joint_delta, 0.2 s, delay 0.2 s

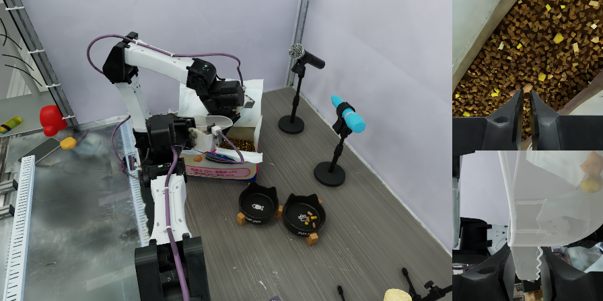R joints 81 71 53 6 20 85, 86 113 312, 47 86 -19, 4 -23 -97, 26. L joints -35 82 69 -61 -18 -45, 246 166 153, 39 10 -92, 22 -97 -2, 5. Camera 8 -529 843, 24 65 -72, 94 -34 0

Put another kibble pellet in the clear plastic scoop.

R500500500500500500474 L498452549471529610495
